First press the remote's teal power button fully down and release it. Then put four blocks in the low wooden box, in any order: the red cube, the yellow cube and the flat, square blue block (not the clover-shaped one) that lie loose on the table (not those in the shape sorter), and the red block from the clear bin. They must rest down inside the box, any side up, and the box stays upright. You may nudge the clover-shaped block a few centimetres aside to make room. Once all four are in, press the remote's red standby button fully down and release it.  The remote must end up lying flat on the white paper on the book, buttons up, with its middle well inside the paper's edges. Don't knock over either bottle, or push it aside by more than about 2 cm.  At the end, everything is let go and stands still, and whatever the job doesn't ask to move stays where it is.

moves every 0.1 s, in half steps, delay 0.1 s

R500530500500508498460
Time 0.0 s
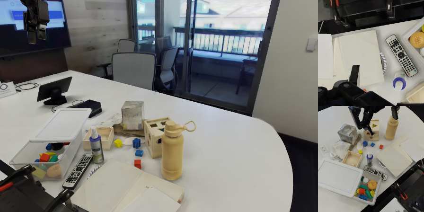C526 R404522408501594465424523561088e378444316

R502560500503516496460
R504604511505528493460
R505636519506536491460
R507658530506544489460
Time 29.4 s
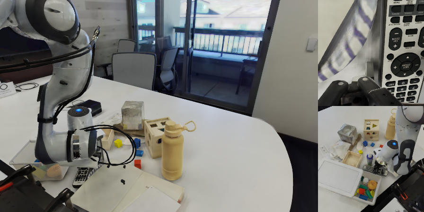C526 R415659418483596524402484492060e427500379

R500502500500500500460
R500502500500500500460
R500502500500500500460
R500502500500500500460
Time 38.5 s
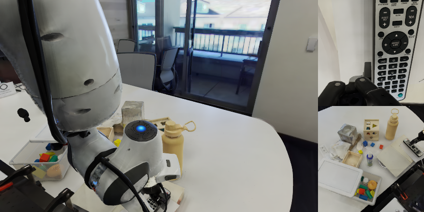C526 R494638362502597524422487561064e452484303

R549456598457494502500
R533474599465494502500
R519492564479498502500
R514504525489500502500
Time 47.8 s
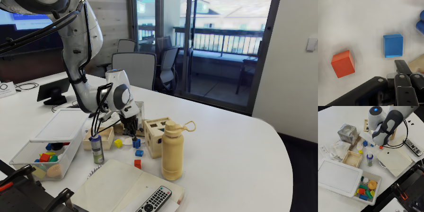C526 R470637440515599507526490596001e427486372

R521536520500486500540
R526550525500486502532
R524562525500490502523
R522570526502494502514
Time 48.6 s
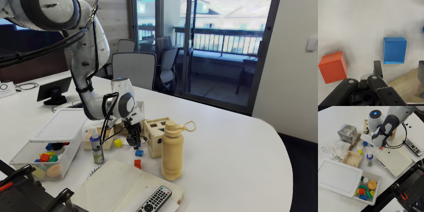C526 R473647442514599507518491598045e430495375

R518564522
R519562520
R512556510
R504550501
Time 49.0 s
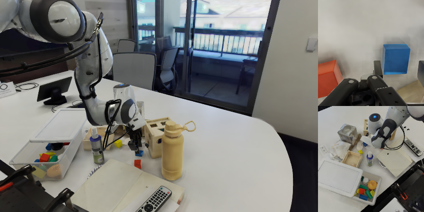C526 R474653443514599507518491598045e431501377

R504538501
R506528503
R507518507
R508514510
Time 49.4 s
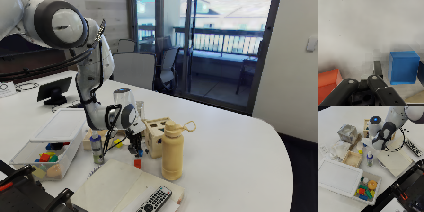C526 R473658442513599507518490598045e432505378

R508512510
R509514508
R507514507
R503512505
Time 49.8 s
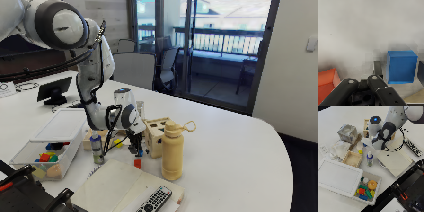C526 R474658443513599508518490598045e432505378

R504508503
hold
hold
hold
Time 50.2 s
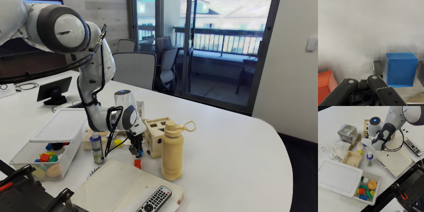C526 R474660444514599508517490598045e433507378

hold
R498498498
R498498498
R496498497
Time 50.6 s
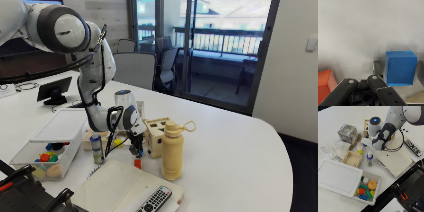C526 R475660443514599508517490598045e433507378

R496498497
R496498497
R496498497
R496498497
R496498497
R496498497
R496498497
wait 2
R498498500500500500460
R498498500500500500460
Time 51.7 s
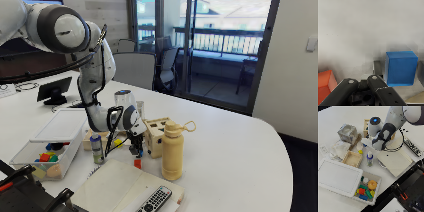C526 R475660443514599508518490598045e433507378

R498498500500500500460
R498494498500500500468
R498494500500500500471
R498494500500500500471
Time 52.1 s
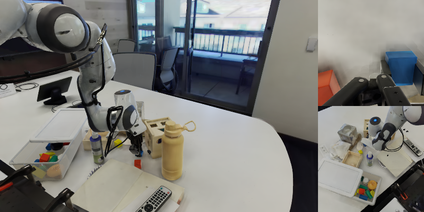C526 R474660443514599508518490598030e433507378

R498494500500500500471
R498494500
R500494500
R500494500
R500494502
R500496500
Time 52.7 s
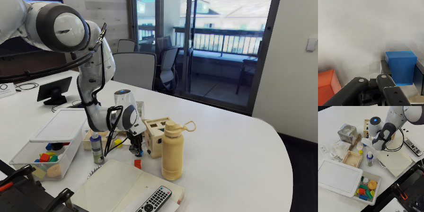C526 R474659443514599508518490598030e433506378

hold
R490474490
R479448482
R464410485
